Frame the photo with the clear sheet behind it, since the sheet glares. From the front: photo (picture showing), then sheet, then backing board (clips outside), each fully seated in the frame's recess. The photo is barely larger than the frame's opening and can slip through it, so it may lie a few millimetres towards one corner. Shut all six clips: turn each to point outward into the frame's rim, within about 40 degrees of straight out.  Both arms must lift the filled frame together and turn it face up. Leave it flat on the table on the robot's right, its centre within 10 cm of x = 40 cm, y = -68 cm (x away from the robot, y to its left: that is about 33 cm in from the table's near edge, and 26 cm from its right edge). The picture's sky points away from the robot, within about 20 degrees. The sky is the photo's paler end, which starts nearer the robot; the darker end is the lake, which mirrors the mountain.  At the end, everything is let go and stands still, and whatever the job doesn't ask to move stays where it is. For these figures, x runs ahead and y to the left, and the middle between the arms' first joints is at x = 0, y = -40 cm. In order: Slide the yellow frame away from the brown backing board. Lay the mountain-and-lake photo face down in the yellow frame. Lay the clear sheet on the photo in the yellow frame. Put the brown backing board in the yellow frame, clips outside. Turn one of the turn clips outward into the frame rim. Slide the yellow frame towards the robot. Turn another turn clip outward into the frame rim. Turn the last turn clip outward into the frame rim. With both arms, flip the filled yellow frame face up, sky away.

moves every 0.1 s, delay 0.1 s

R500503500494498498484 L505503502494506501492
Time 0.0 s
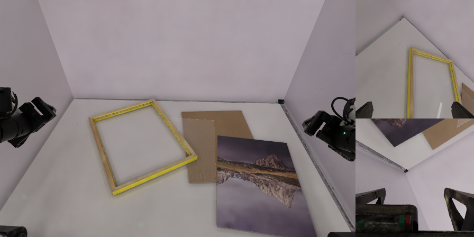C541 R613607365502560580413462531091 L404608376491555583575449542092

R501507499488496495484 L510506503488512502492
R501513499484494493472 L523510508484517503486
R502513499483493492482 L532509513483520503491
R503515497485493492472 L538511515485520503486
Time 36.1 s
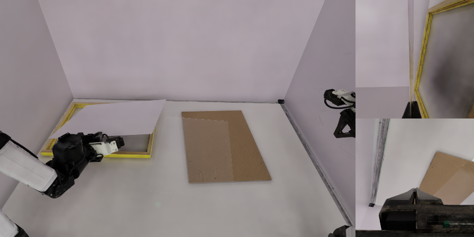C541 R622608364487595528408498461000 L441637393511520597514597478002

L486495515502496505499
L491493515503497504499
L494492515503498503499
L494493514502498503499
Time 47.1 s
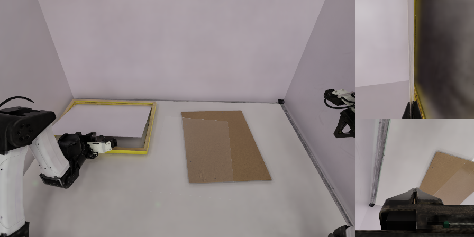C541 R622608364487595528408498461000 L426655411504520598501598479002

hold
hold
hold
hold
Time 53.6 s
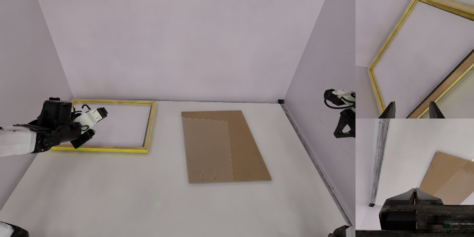C541 R622608364487595528408498461000 L431635397513558580562558447040

L517520467486487476500
L513523473486490482500
L510524475486491484500
L510524477487491485500
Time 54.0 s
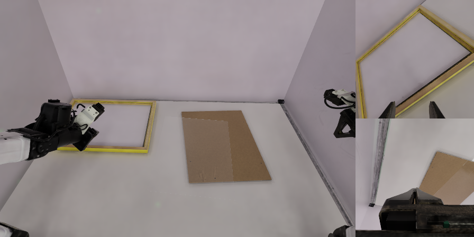C541 R622608364487595528408498461000 L435632392518557580579541454040

L510524477487492486500
L508524480488495490500
L506523482488495490500
L506524482488494489500
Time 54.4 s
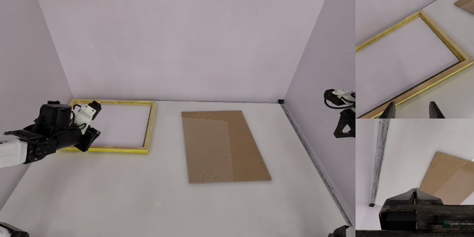C541 R622608364487595528408498461000 L437630389520556580587527459040

L508524480488494487500
L507524482488496490500
L507523483488494488500
L507522485487493484500
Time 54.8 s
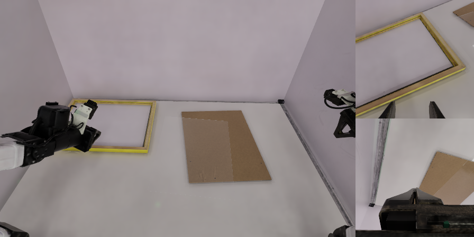C541 R622608364487595528408498461000 L438630387522556580592515464040

L506524486487494487500
L505525486488497492500
L504526488490499497500
L504526488490500500500
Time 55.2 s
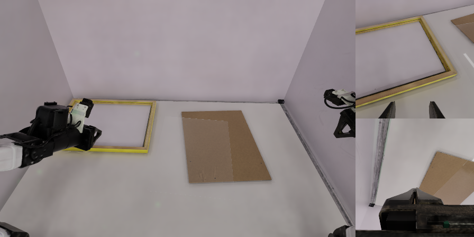C541 R622608364487595528408498461000 L439629387524555580595502469040

L503526488491501501500
L503526488491501502500
L502524490492502502500
L502518493494501502500
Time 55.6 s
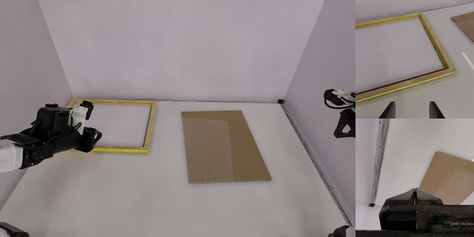C541 R622608364487595528408498461000 L439632385525558578595500470040

L501512497496501501500
L501506499
L500502500
hold
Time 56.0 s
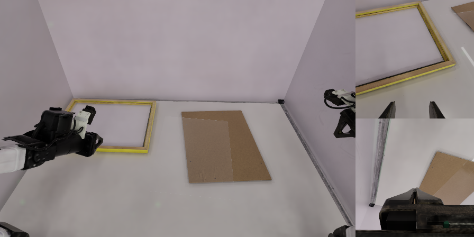C541 R622608364487595528408498461000 L439636383525562575595500469040

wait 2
R488508503496499501500 L502500501496502497500
R475515507493497501500 L504500501492505494500
R470519509491496501500 L505500501490506493500
R467526510490497500500 L506494505490505491500
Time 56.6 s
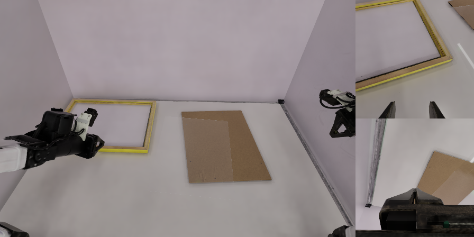C541 R618609365485595526409497459000 L441639382528565570594496466040

R471529510492500499500 L510490507491505490500
R469532511493501498500 L514491507490506489500
R479524509496502499500 L510492506493504492500
R480524511497503498500 L511493506492504492500
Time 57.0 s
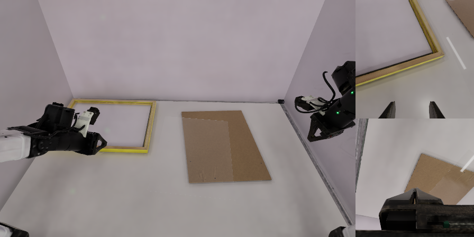C541 R606617367483597516412493454000 L443640383537570561591484463040

R479526512497503498500 L513493506491504491500
R472531513496502497500 L516493509490504490500
R477525510497501498500 L511492508492502492500
R478526511497502498500 L513494507492502491500
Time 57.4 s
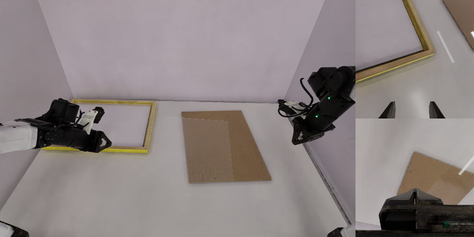C541 R598624370484598513412491453000 L448642383544574552588474461040

R478526512498502497500 L515494507491502491500
R472531513497501497500 L519495509489503490500
R477527509497501497500 L514494508492502492500
R479527509498502497500 L516494507491503491500
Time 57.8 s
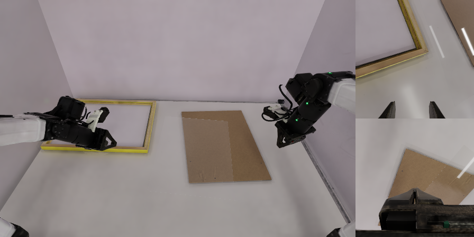C541 R589631372485598509413491452000 L452644384550575543586464462040

R479527510499502497500 L519495506491503491500
R473532512498501496500 L524497508489503490500
R478528508497500497500 L519496507492503492500
R479528509498501497500 L520497505490503491500
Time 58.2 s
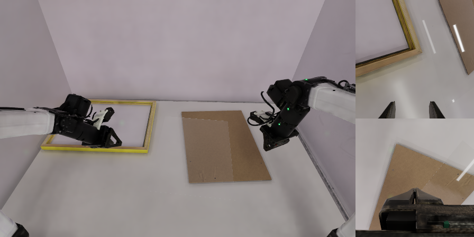C541 R581638375486599507413491451000 L456647386555576534583455465040

R479527510499501497500 L522496504490503491500
R473531512499501496500 L527497506488503489500
R478526508499500496500 L522497504491503492500
R478525511499500496500 L522498503490503491500
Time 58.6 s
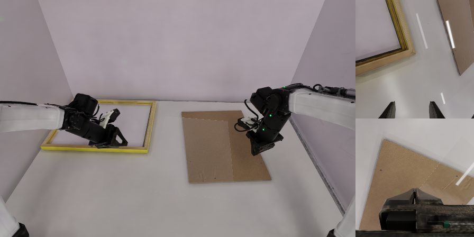C541 R575645377487599504414491451000 L461649387560575527579448469040

R478522514501501496500 L523498504489503491500
R472527517501500496500 L526499506488503490500
R477522513501500497500 L521498504490503492500
R479524512501499496500 L521499501489503491500
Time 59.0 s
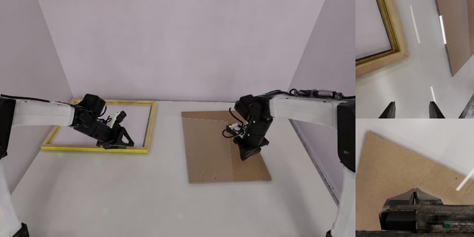C541 R567656378491600499414492449000 L467653388566574516575439475040

R482525514501499495500 L521499501488502491500
R478530516501497493500 L525500504487503490500
R482525512500498494500 L520499502490502491500
R491520507501499496500 L522502501487502490500
